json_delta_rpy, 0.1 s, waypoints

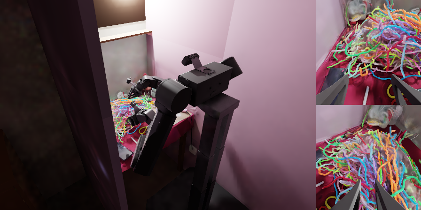R 547 98 211, 37 63 -68, 86 -51 -1, 23. L 369 204 171, 82 20 -54, 22 -97 -2, 69. Camera -491 696 944, 63 -53 -56, -64 -77 0

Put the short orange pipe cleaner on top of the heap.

{"right": {"position": {"x": 2.9, "y": -6.3, "z": 1.7}, "rotation": {"roll": -0.3, "pitch": -0.4, "yaw": -0.5}}, "left": {"position": {"x": 0.2, "y": 0.7, "z": -0.2}, "rotation": {"roll": -0.4, "pitch": 0.2, "yaw": -0.2}, "grip": 0.71}}
